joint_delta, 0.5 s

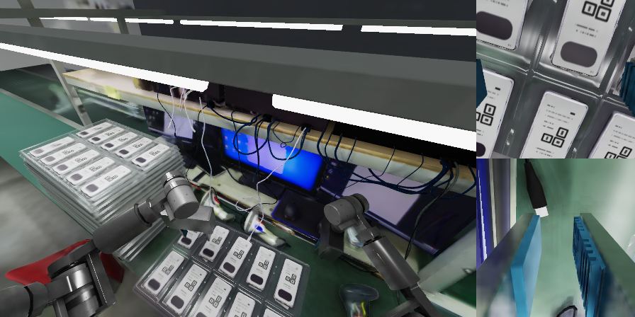R joints 135 -95 67 64 13 -99 -44, 429 -296 46, 13 5 -99, -92 38 -10, 18. L joints -128 -99 145 -82 -20 105 -50, 428 141 134, 16 -3 -99, -15 -99 0, 74. Torso joints 166. Base. Camera 57 0 741, 80 0 -60, 0 -100 0

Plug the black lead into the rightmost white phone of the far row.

R503500499479501518498499 B500500500
